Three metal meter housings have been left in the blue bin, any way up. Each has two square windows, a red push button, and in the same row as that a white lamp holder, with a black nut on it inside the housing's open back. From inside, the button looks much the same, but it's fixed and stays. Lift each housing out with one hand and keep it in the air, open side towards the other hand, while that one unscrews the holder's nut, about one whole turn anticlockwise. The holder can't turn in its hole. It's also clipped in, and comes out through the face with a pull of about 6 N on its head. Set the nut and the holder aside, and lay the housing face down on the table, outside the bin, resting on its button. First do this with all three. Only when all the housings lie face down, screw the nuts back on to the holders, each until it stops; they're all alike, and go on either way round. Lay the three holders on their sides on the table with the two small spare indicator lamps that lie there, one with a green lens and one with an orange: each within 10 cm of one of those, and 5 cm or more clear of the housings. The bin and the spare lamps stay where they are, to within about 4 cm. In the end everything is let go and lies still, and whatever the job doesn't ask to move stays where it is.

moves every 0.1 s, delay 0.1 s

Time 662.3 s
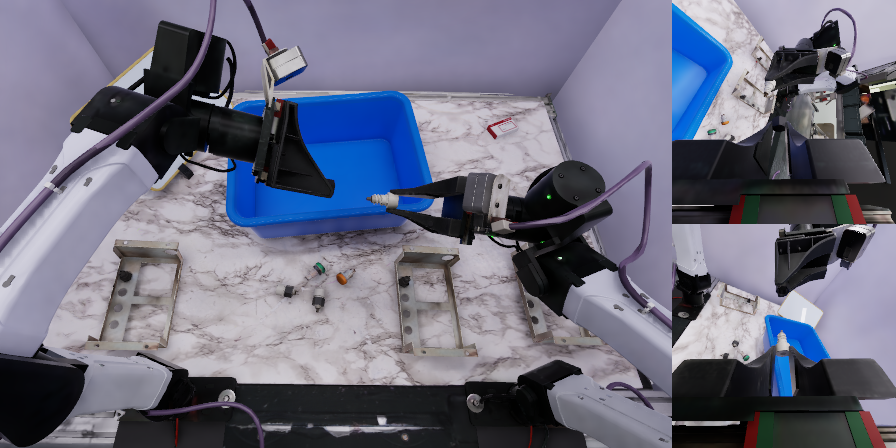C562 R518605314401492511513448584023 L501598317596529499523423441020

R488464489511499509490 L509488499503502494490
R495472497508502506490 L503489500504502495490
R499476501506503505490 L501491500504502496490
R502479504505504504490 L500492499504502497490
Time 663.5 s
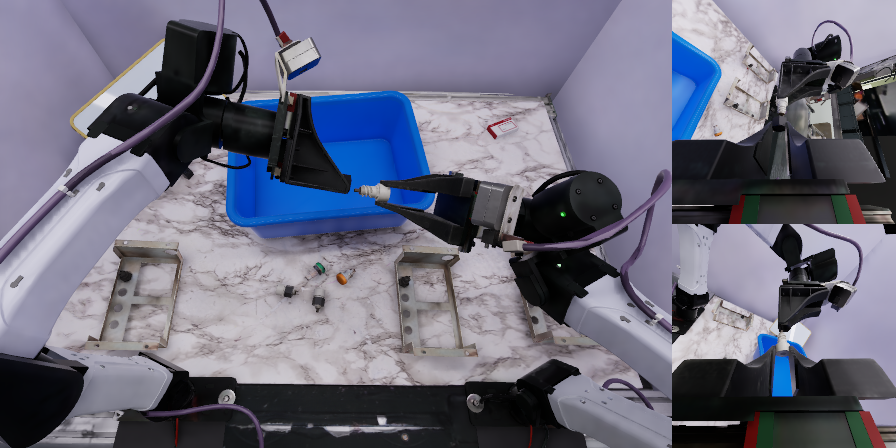C562 R515596312402484509517440578023 L504595317597523497517423439020

R500502500
R500502500
R500502500
R500502500
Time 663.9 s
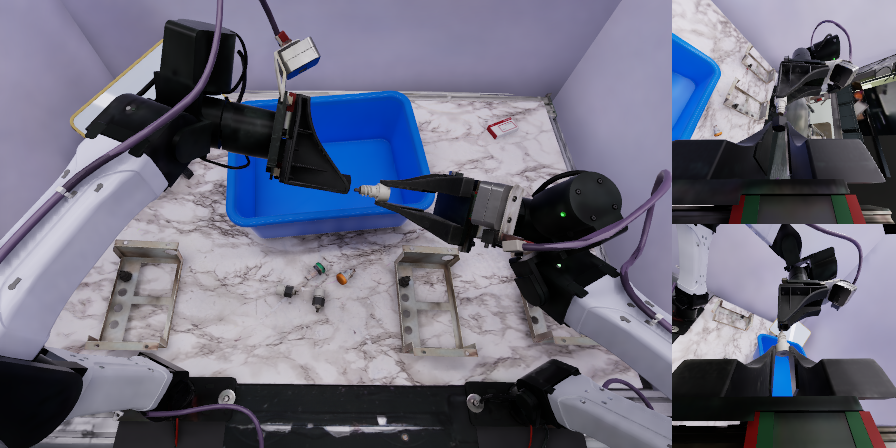C562 R515596312402484509517440578023 L504594317597523497517423438020

R500502500
R500502500
R500502500
R500502500
R500502500 L500502498500496497490
R500502500 L501503496501494494490
R500502500 L501503496501493494490
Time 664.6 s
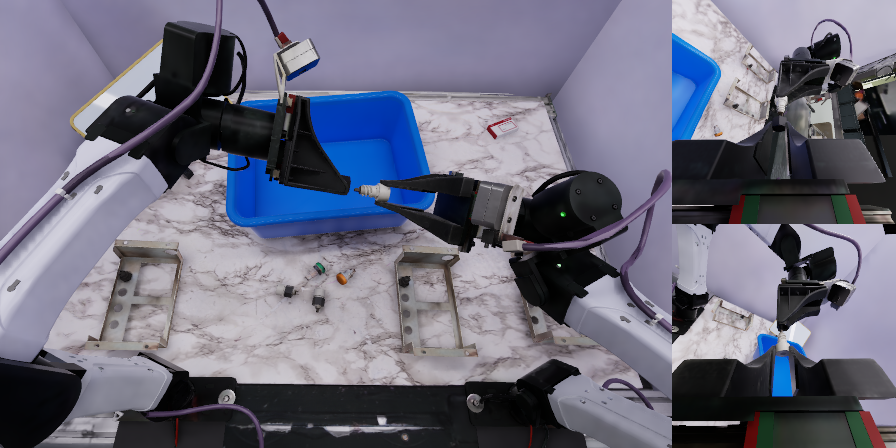C562 R515596312402484509517440578023 L503597315597522498517422439020

R500502500 L503496503503494495490
R500502500 L505492508503496496490
L505495509502497498490
L504499507
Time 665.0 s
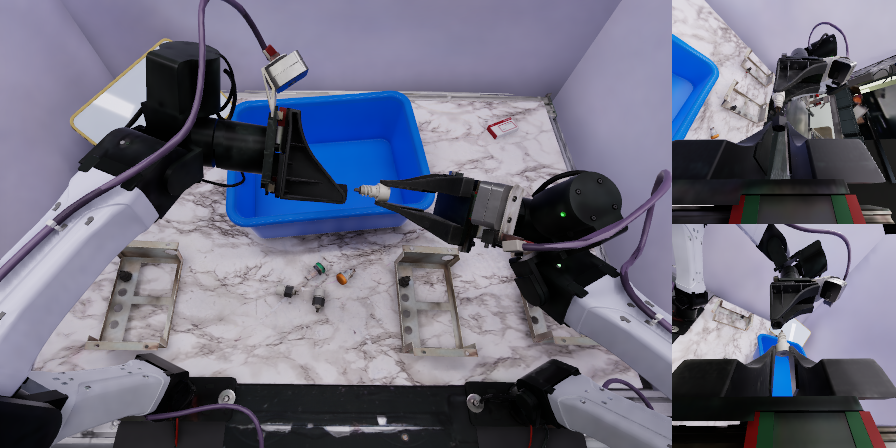C562 R515596312402484509517440578023 L503595314598518502515423438020

R500502500 L504501506
L504502506
L506502505
L507504504
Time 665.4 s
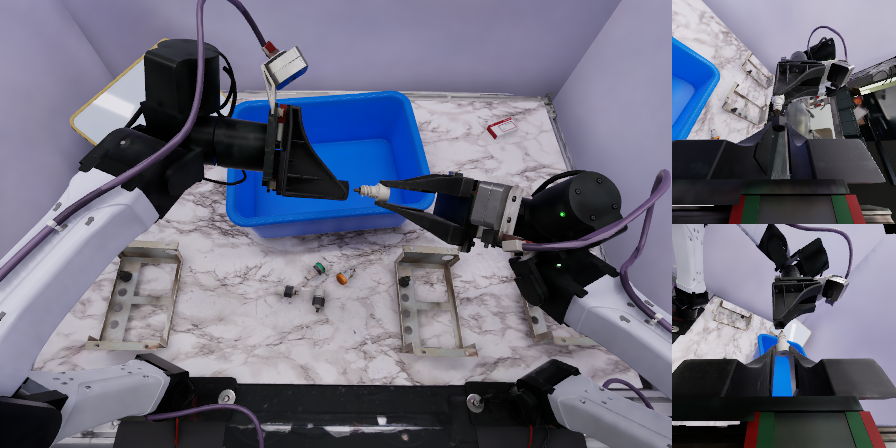C562 R515596312402484509517440579023 L504595315598518503516424437020

L508504504
L508505504
L506505504
L504506504
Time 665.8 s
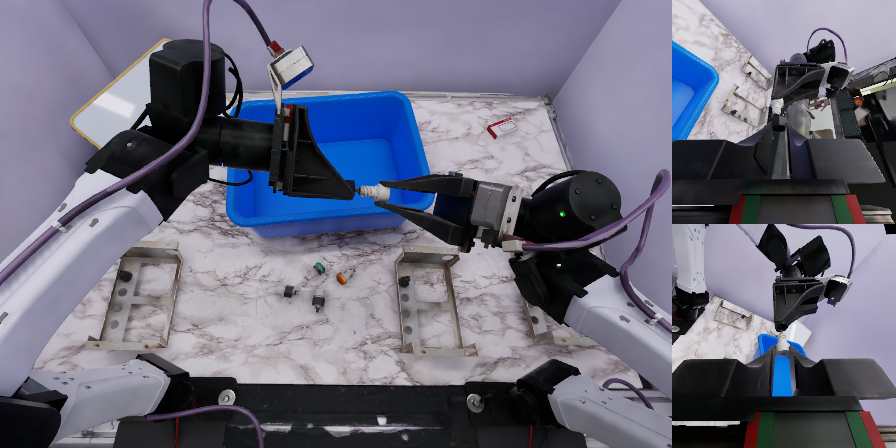C562 R515596312402484509517440579023 L506594315598517503515424437020

L502506504
L501506504
L501505504
L501505503
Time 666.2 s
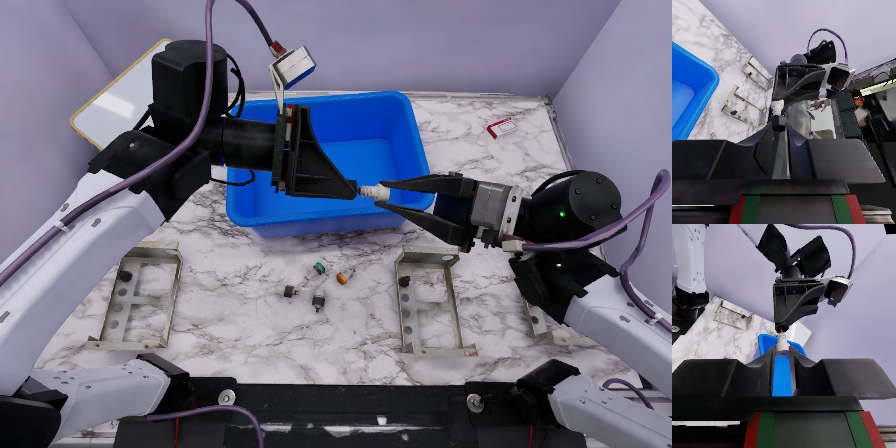C562 R515596312402484509517440579023 L506595315598517504516424437020

L501505503
L501503502
hold
hold
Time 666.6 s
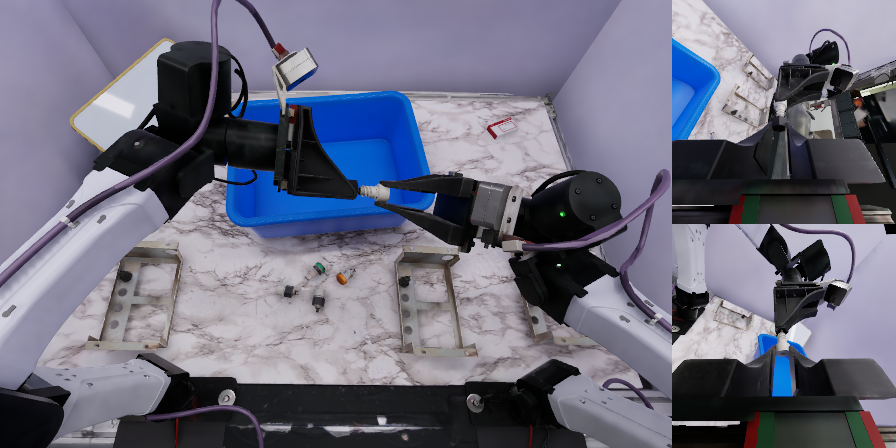C562 R515596312402484509517440579023 L506596316598518504516423438020

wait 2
L502500499
L504501499
L505501499
L506502500
L504501501
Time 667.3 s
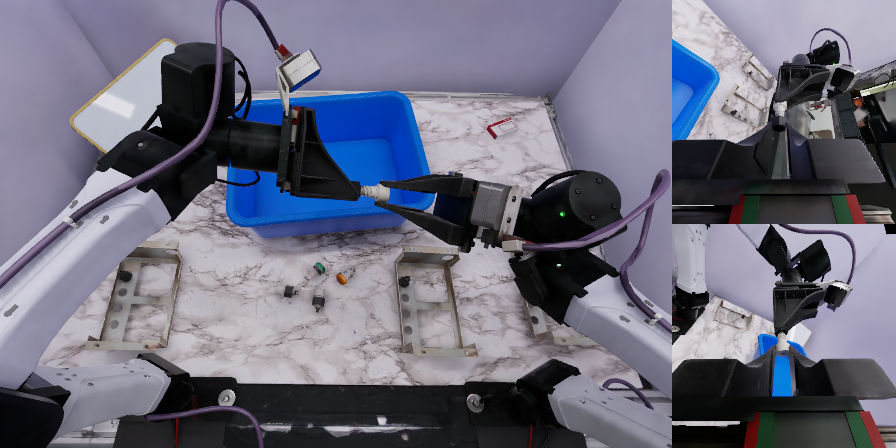C562 R515596312402484509517440579023 L508596316598518503516423438020

L503501501
hold
hold
hold
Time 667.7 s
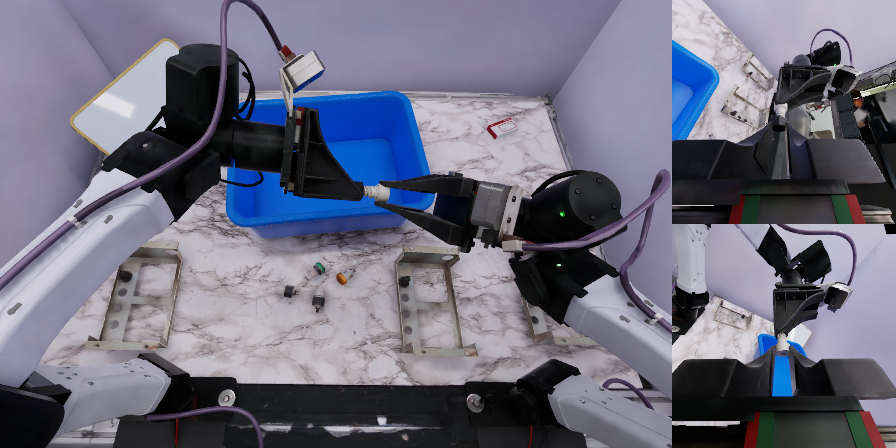C562 R515596312402484509517440579023 L508596316598518504516423438020

hold
L501500500
L502500500
L504500500
L504501500
R499501500512502500490 L503500501488497500490
R500500500525505500490 L502500500477495499490
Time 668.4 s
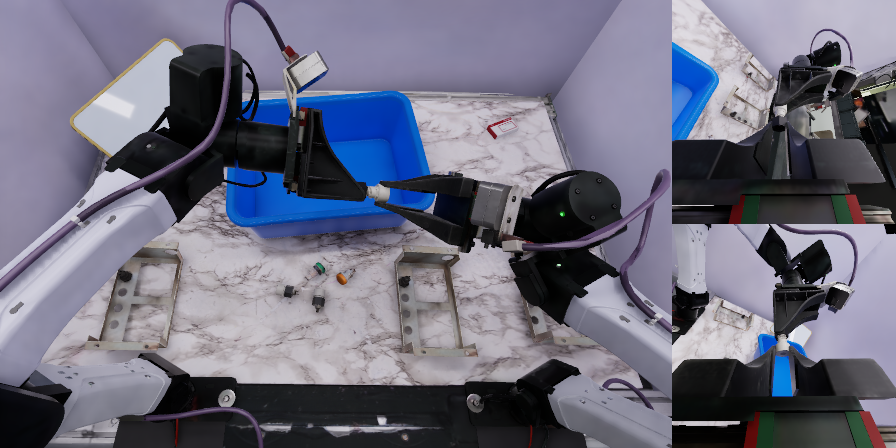C562 R515596312402484509517440578023 L509597316598518504517423439020

R500499500543508501490 L501500501462493499490
R500495498557510503490 L500499500453492498490
R500492498565512504490 L500496500448491497490
R499490496568512505490 L499494499447491496490
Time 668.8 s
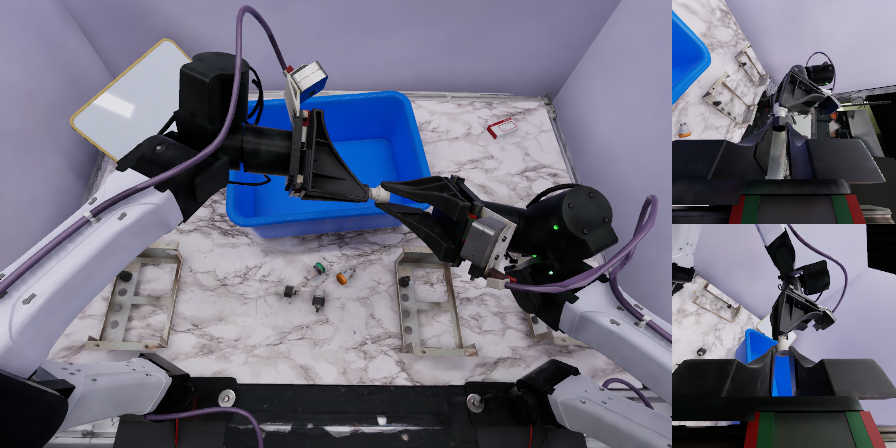C562 R516599311402482508519415548023 L510599316598521505522406474020

R498489497568512505490 L499494499447491495490
R498488496568512506490 L499494499447492495490
R498490496565512505490 L500493497449492495490
R499491496564511505490 L499492496451493495490
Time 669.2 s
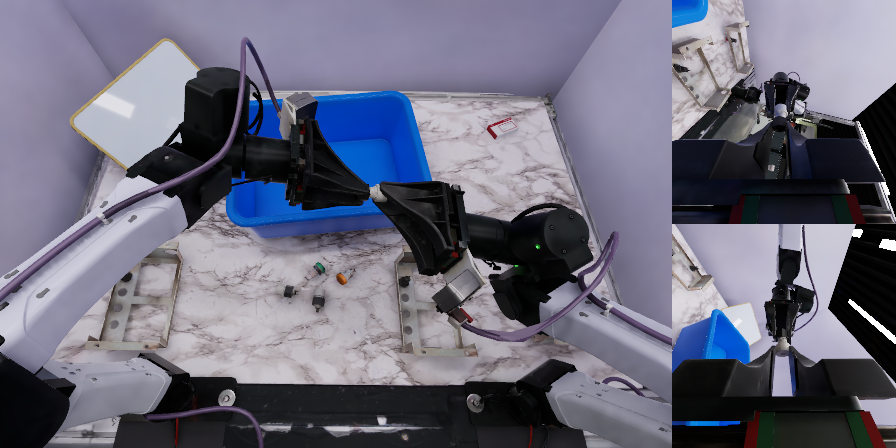C562 R515602312402479505521402494023 L510601318597523506521406525020

R499491494557509504490 L500492493457495495490
R499491494551507504490 L500492491463496496490
R500490492542505503490 L501492490471498496490
R500490491535503503490 L501492490477499497490
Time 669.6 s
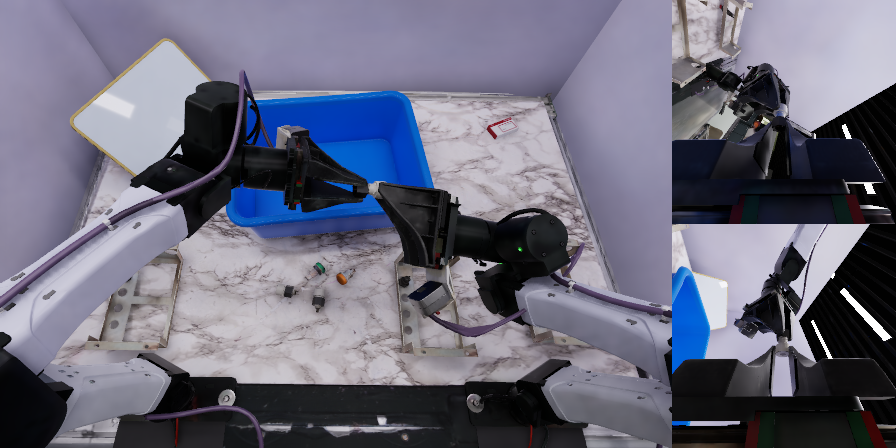C562 R514603314403477503519415451022 L509602318597523506515422561020

R499490491511499502490 L502492490500504498490
R498491492489496501490 L502492490522507499490
R497494493465492500490 L502493491545511501490
R497496494446490499490 L502492493561514502490
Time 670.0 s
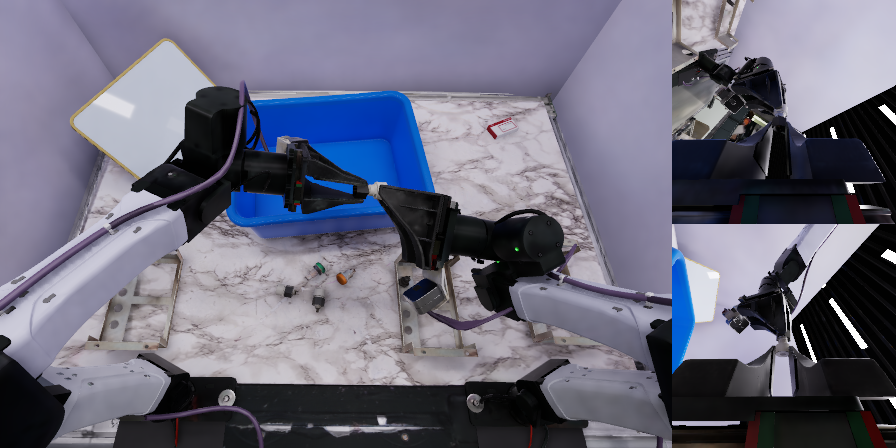C562 R514603313403478502519414452022 L509602317597522505515419557020

R498495495437490499490 L502491495568515503490
R497498498433490499490 L502494497570515504490
R496499500431490498490 L500496499570514504490
R495496501431489498490 L499495500571514504490
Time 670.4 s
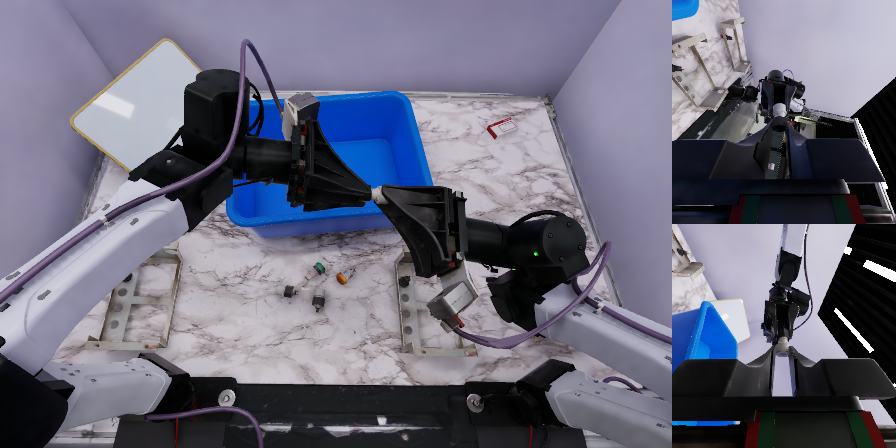C562 R515601311402479505522403507022 L510600316598520504520402497020

R495494501431490499490 L499492501571513503490
R497492500432490499490 L500492500572513503490
R498492500432490499490 L500492499572513503490
R498489499433489499490 L501490498573513503490
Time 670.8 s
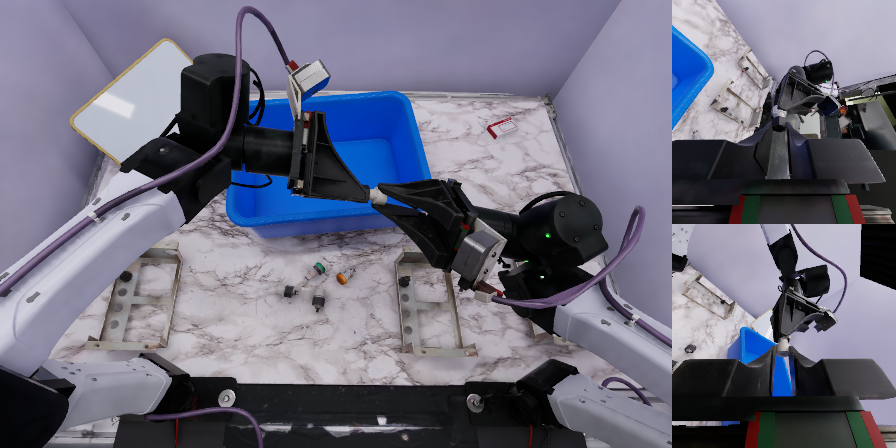C562 R515600312402484510518427566022 L510600317598519504517423439021

R498486497434489500490 L500487496574513503490
R498485497435488501490 L500486496574513502490
R498487499434489500490 L500487497574513502490
R498488499433489500490 L500489498574513503490
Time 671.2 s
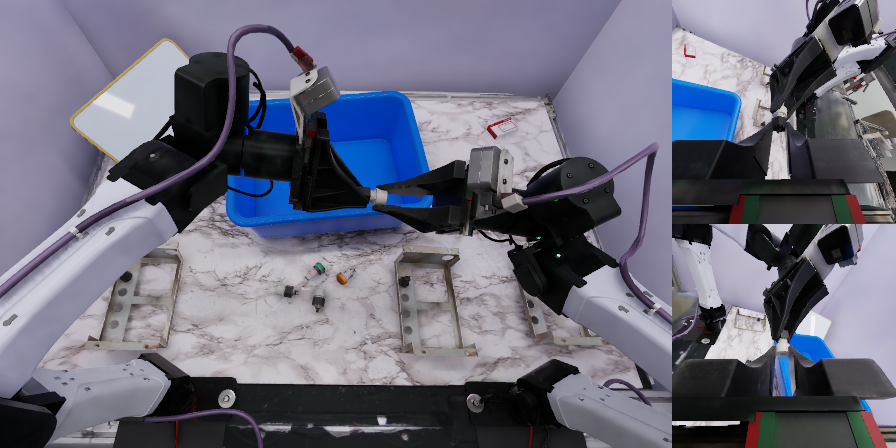C562 R515598313401488508511479597022 L511598315599517503507476403020

R498490499432489499490 L500491498574513503490
R498493499431489499490 L499493497574513503490
R498494498431489498490 L499494497573513503490
R498493499431489498490 L499493498574512502490
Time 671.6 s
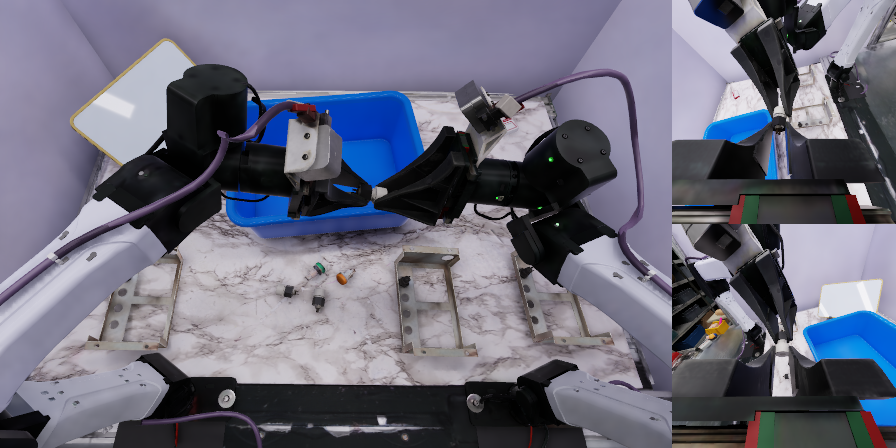C562 R514598315400492504501540592022 L511598314599517500493538408021

R498490499432489498490 L499491498575513501490
R499488500433489499490 L499490498575513501490
R499486500437490500490 L500489499574512501490
R500485500441490500490 L500488499572512500490
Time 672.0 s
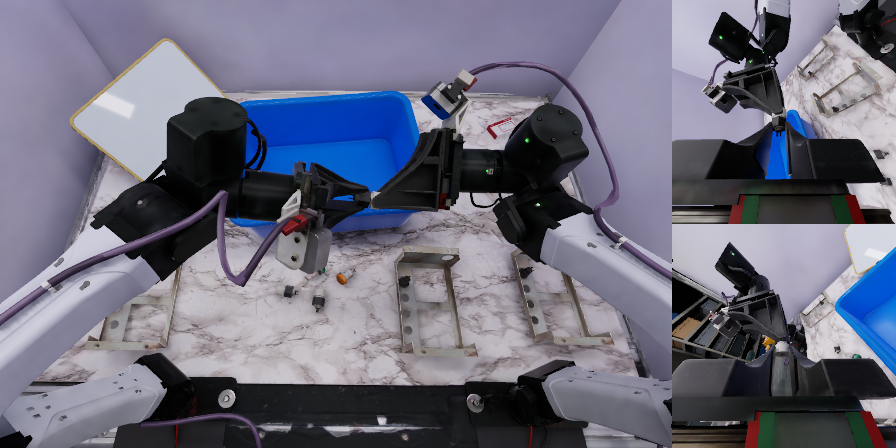C562 R514600317400494499495589546022 L511600312598519498483585450020

R499486499450491501490 L500488499563511500490
R500490499455492500490 L500491499555510500490
R500492499466494500490 L500493499543507501490
R500495498472495500490 L499496498534506501490
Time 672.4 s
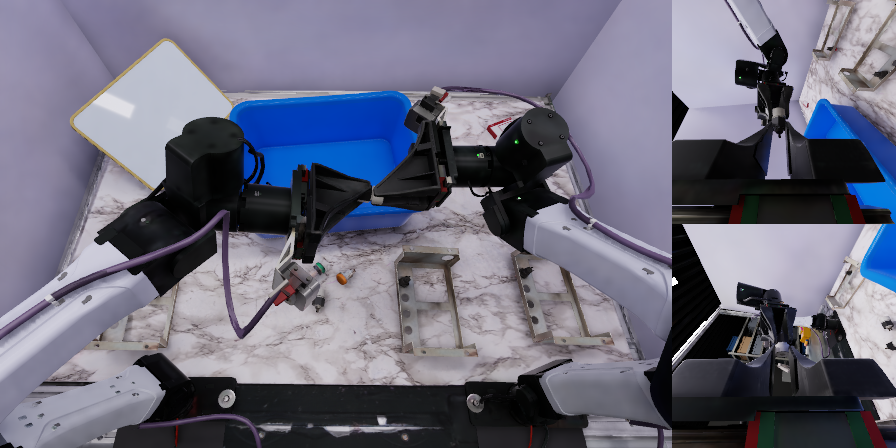C562 R513599318400492495492600504023 L511599312598518499482598500021

R500496498481497500490 L499497498523504501490
R500497498486498500490 L499498498516503501490
R499497499490499500490 L498498498510502501490
R499498499493499500490 L498500498507502501490
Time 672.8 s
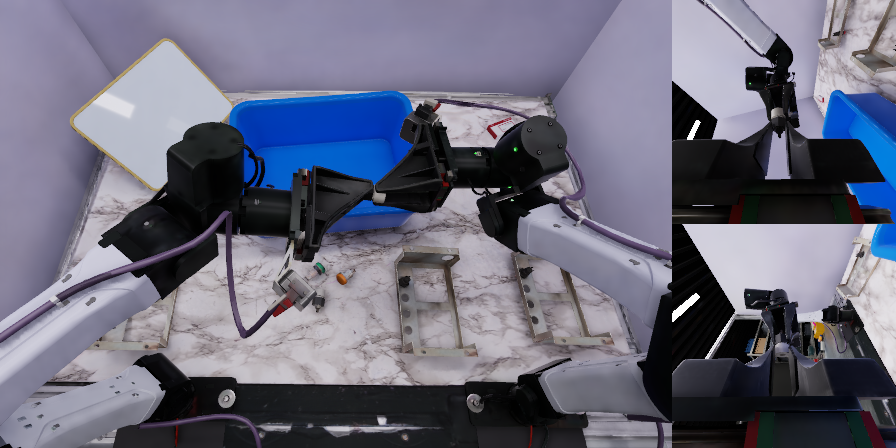C562 R514598317401490494491599492023 L511598312598518498483597516021

R499499499495499499490 L498501499505501501490
R499500499495499499490 L498501499504501501490
R499500499496500499490 L498502499
R499500499496500499490 L498502499
